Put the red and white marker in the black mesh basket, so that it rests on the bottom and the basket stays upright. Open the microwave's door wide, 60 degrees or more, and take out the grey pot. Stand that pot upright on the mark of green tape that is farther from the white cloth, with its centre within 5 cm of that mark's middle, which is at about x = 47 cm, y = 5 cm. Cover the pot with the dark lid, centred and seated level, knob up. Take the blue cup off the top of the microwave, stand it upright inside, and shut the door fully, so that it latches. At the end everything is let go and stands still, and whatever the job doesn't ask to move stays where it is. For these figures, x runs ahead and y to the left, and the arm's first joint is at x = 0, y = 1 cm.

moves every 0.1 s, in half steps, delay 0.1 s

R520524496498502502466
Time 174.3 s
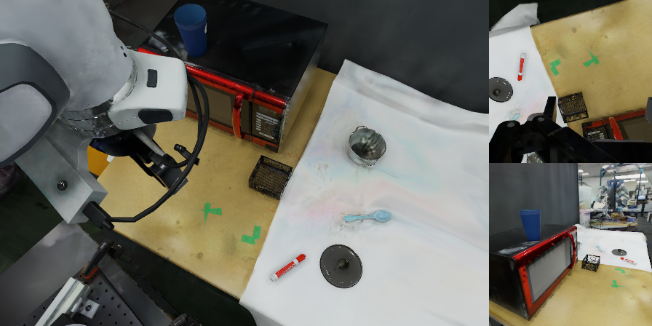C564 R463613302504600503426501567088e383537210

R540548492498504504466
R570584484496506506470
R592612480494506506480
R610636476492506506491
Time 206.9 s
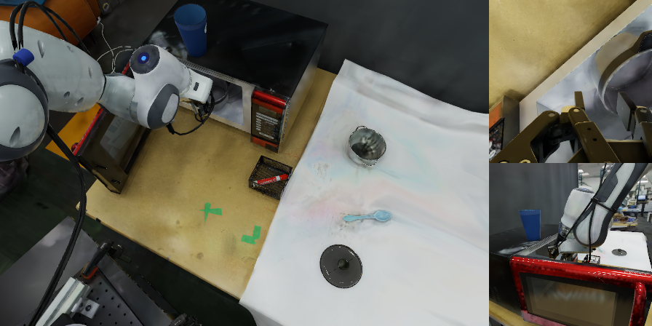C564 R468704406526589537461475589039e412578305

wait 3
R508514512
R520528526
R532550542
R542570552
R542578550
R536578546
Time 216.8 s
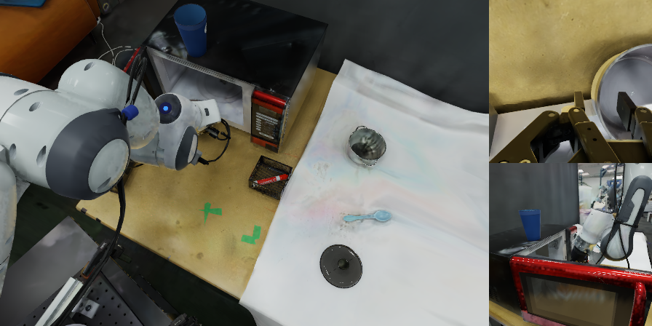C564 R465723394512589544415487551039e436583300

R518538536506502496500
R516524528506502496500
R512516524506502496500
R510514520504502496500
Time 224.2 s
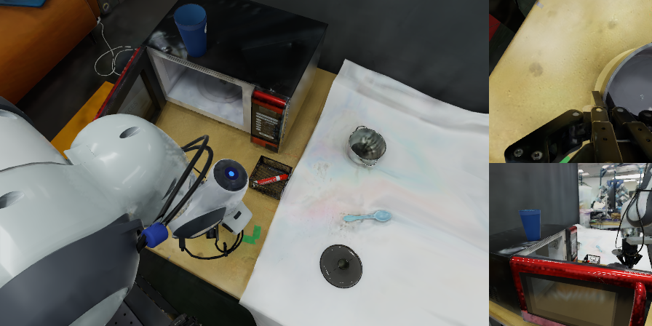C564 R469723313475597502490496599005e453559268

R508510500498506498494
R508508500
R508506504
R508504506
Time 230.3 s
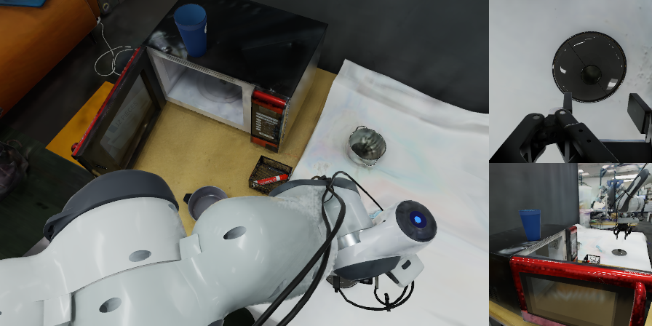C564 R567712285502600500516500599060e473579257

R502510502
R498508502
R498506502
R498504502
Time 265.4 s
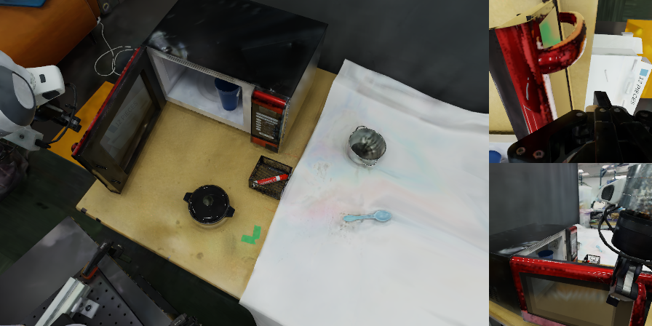C564 R384682366509598518409501541000e395542271

R500504516
R500504516
R500504516
R500504514
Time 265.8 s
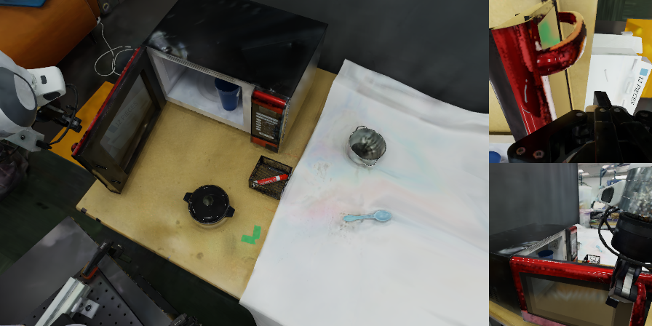C564 R384682367509598518409500542000e395542271

R500506512
R500506508
R500504504
hold
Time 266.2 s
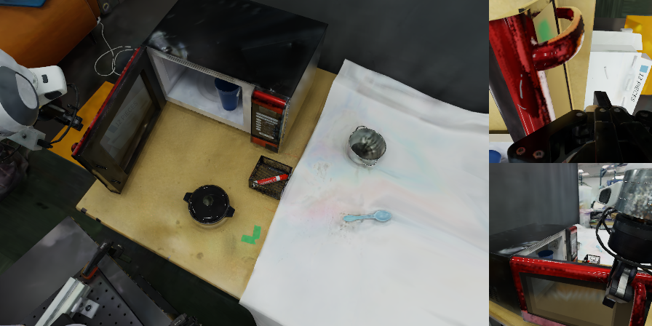C564 R384683368509598519410500543000e395542272

hold
hold
hold
R528498488
R556498480
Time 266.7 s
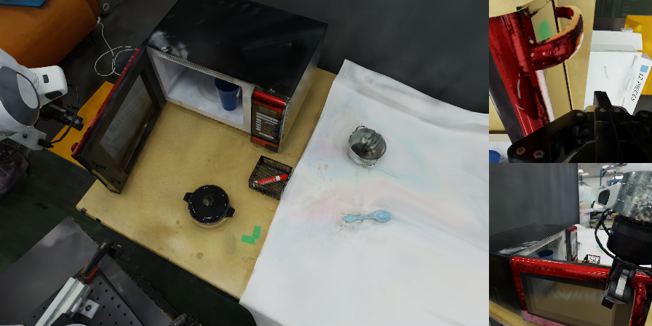C564 R384683369509598519410500543000e395543273

R556498478
R572498470
R578496462
R576492460
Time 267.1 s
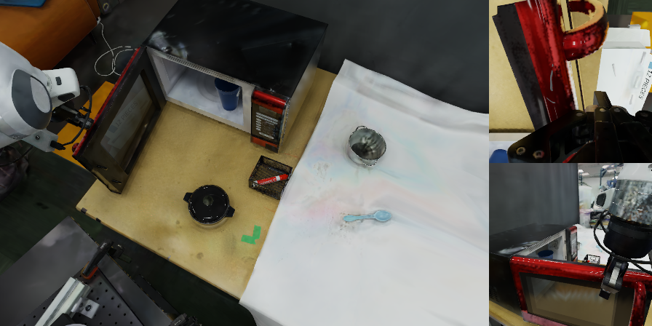C564 R392684368510598519410501544000e397543273

R586492458502496500500
R590490458
R592490460
R570490464
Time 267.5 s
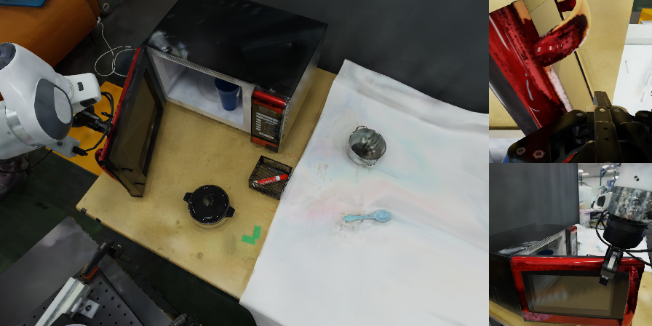C564 R405685365511597520410501544000e401542272

R572488470
R574490476
R584490480502498502500
R566490482
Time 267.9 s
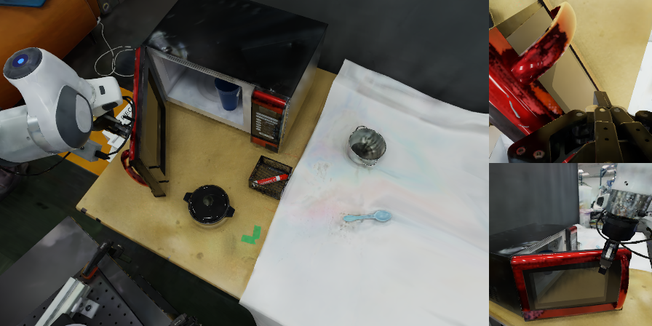C564 R417685363512597520410502543000e404541271

R566492488
R570494492502498504500
R580496500
R564498502
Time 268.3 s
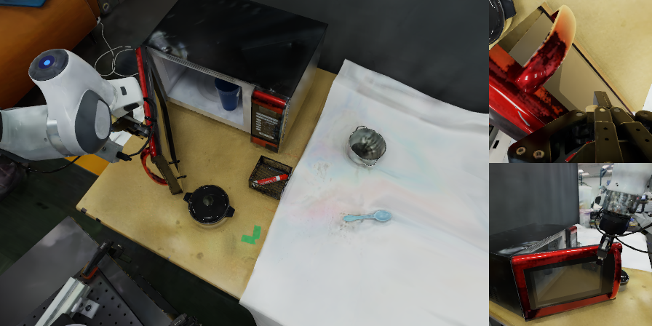C564 R429684363512597521410502544000e408541271

R566500512502498502500
R568504522
R576506530504496502500
R562508526
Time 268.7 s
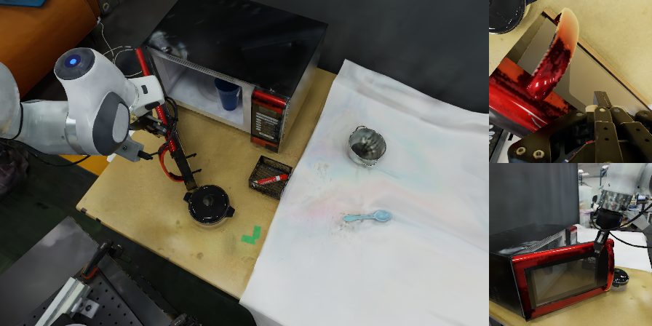C564 R440683364512597522410502543000e412542271

R566508534
R568508540
R574508548
R558508540
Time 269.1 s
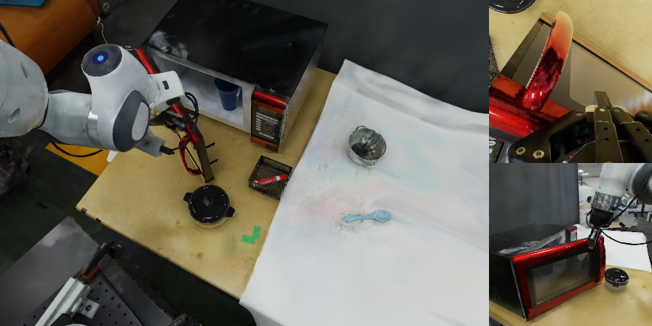C564 R451684368513596524410502543000e416545275

R558510544500500504500
R558510550
R562508558
R546508546
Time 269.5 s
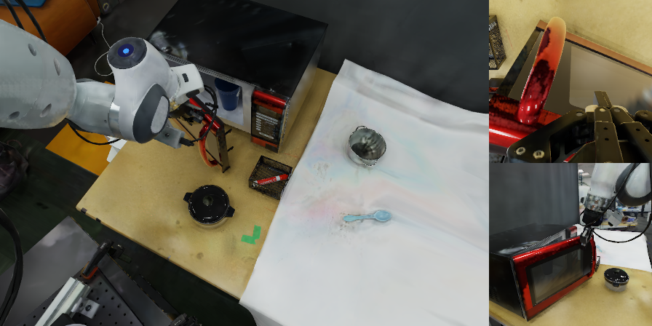C564 R461684375514596525410502543000e421548279

R548508552500498504500
R550508558
R538508548500498506500
R536508548500498506500
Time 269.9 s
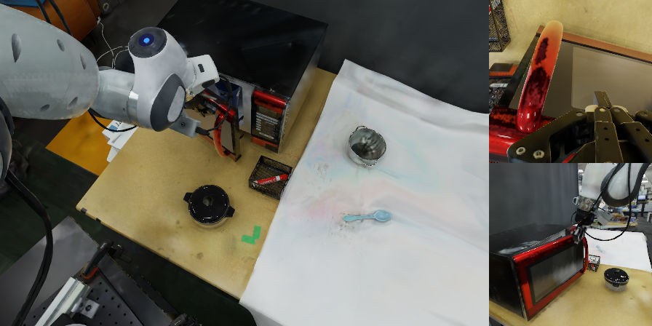C564 R469684382515595526410502543000e425553283

R532508546500498506500
R528506546500498506500
R524506544500498508500
R522506544500498508500
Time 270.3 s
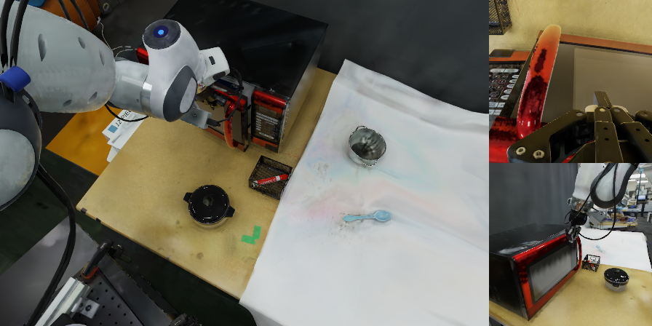C564 R475685388516595526410503543000e427557286

R522506542500498508500
R520506542500498506500
R518508542498498508500
R520504552502498506500
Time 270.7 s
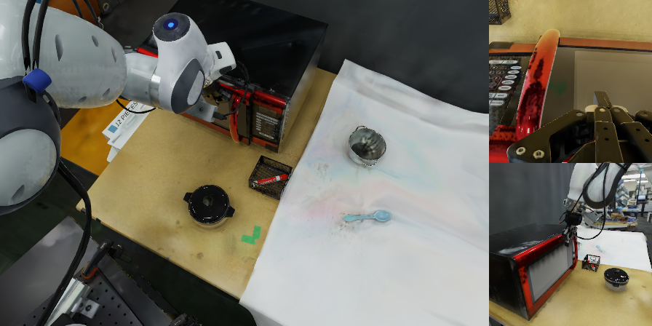C564 R478686392515596525410503543000e429560288

R526504562504498504500
R530502572508498504500
R532504578510498502500
R534502582512498502500
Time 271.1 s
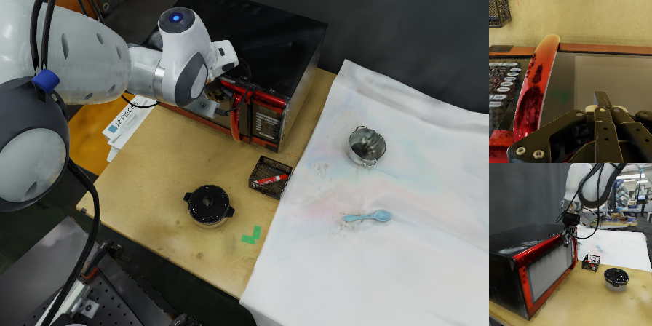C564 R479687394514597521410503544000e430562290

R530504576512498502500
R500500500500500500500
R500500500
R496496492
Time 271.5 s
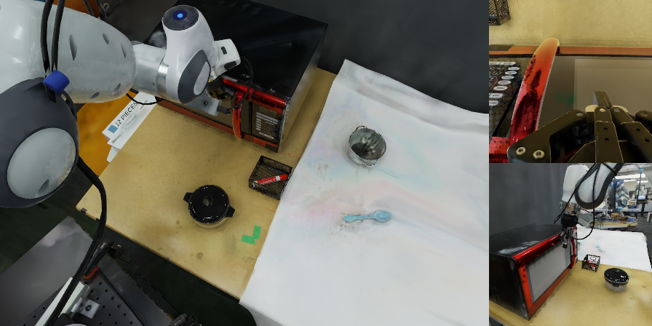C564 R479689395513597519410503543000e430564291

R496496492
R476484470
R456474448
R428456416500500500540
R408438388500500500540
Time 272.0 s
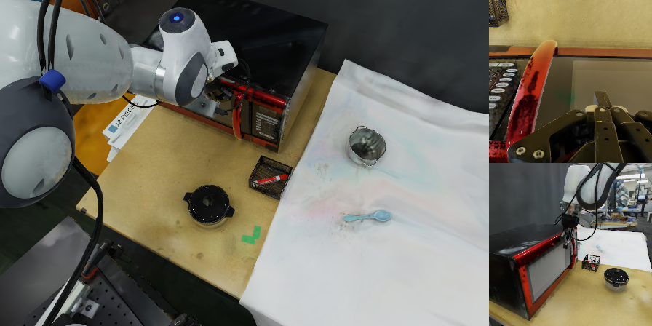C564 R477689393513597520410503543001e429562290

R404430380498500500540
R408430378498502502540
R426440392500502502540
R442452408500502500540
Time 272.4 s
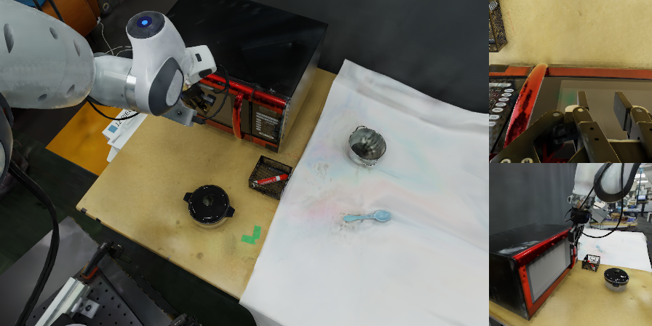C564 R465682382513597520410503543038e423552282

R464468432500500500540
R478478452500500500536
R488486468500500500526
R494490476500500500516
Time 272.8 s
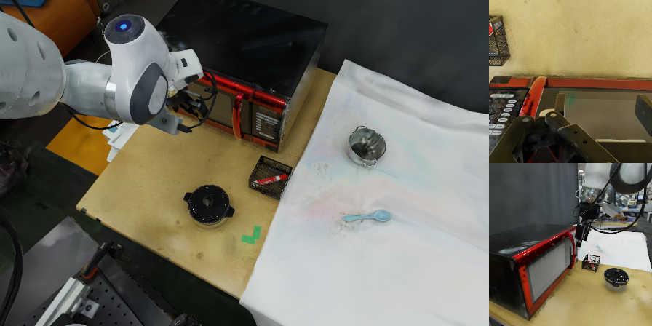C564 R460678375513597520410503543077e419546276

R494490480500500500506
R494490482
R494490484
R496490488
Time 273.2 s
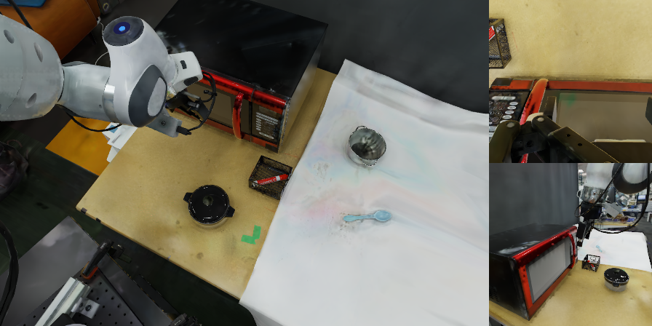C564 R459678373513597520410504543089e419545275

R498492494
R500496498
hold
R500504502
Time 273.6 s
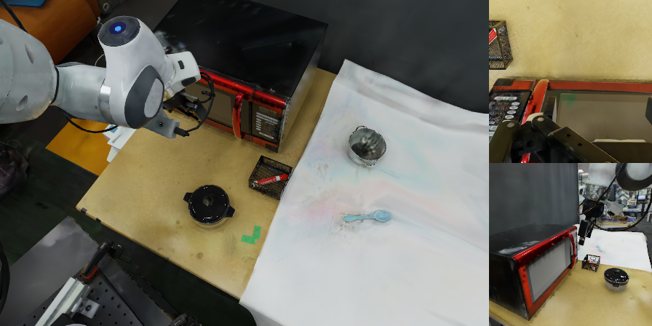C564 R459676372513597520410503543089e418544273

R502504502
R502504502
R502504504
R502504504
R500504504
R500504504
R502504504
R502504504
R500504504
R502504504
R502502504
R502500504
R502500504
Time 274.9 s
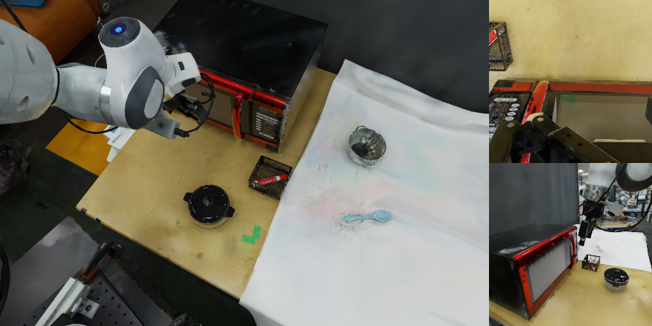C564 R459677372513597520410504543089e418544273

hold
hold
hold
hold
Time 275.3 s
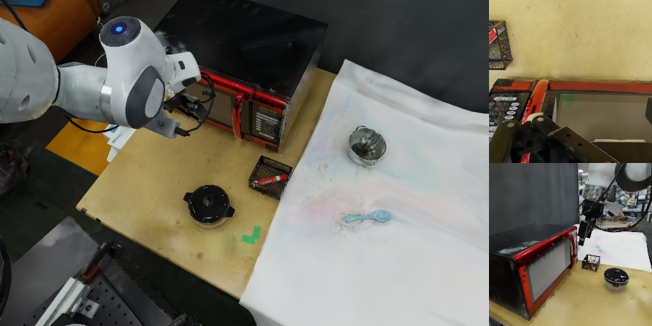C564 R459677372513597520410504543089e419544274

hold
hold
hold
hold
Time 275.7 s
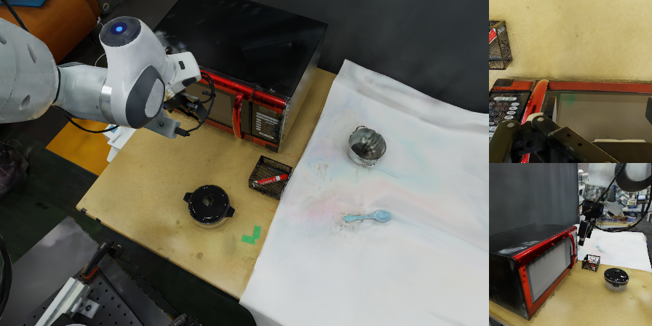C564 R459677372513597520410504543089e419544274

hold
hold
hold
hold
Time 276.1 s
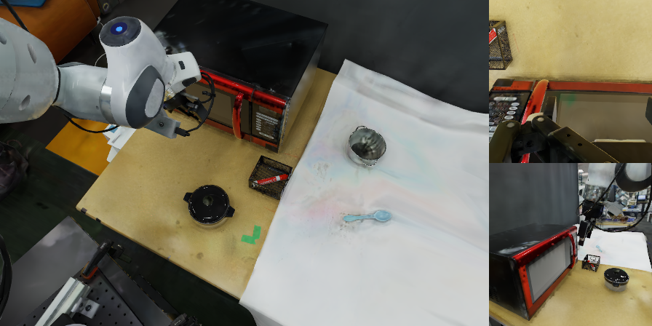C564 R459677372513597520410504543089e419544274

hold
hold
hold
hold
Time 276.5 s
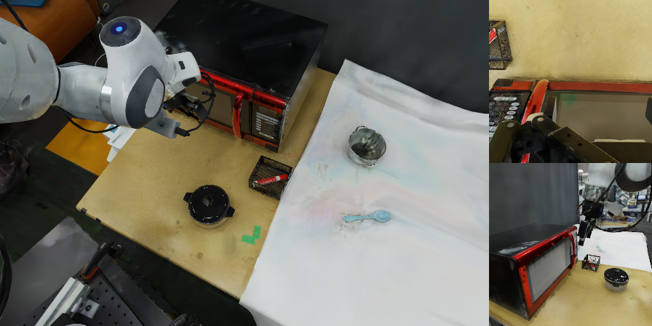C564 R459677372513597520410504543089e419544274

done
